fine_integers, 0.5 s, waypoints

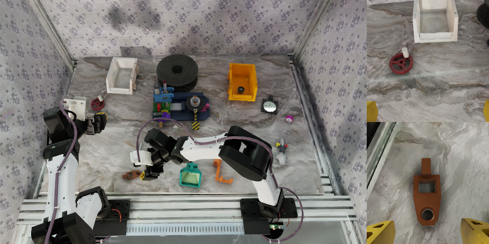R 143 166 44, -17 71 -68, 97 23 0, 50. L 303 343 196, 85 -9 -52, -11 -99 -1, 80. Camera -161 -6 947, 49 1 -87, -1 -100 -1
14307,16619,4439,-15002,-18909,-6542,4987,30298,34336,19554,26965,-1577,15181,7970

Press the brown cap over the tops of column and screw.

13417,20099,919,-15137,-19429,-5995,4880,30301,34386,19539,27009,-1576,15190,7971
